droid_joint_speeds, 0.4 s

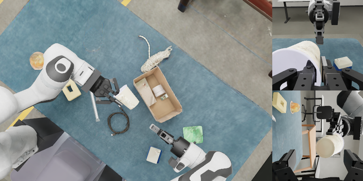R joints 16 22 -43 -123 72 67 77, 473 -195 274, -6 99 -11, -1 11 99, 68. L joints -14 -1 7 -138 -86 109 91, 469 -22 291, 5 -96 -28, -100 -5 -1, 7. Camera 489 -91 1307, 5 4 -100, 64 -77 0

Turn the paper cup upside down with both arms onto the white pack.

[0.04, -0.10, 0.02, -0.13, 0.20, 0.06, 0.07, 0.20, -0.02, 0.16, 0.00, 0.01, -0.29, -0.27, 0.20, 0.92]
